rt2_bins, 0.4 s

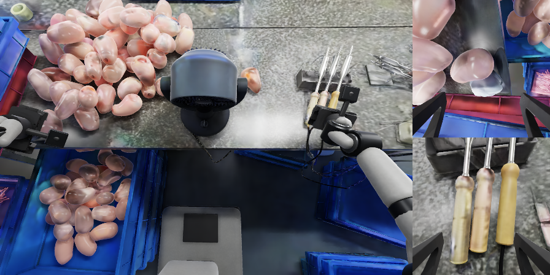R 508 -451 80, 69 -20 -70, -26 -96 2, 74. L 403 460 162, 26 32 -91, -95 26 -17, 75. Camera 201 -62 705, 33 3 -94, 2 -100 -2

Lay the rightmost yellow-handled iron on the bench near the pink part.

0 125 121 128 130 127 120 57 128 128 128 128 128 128 40
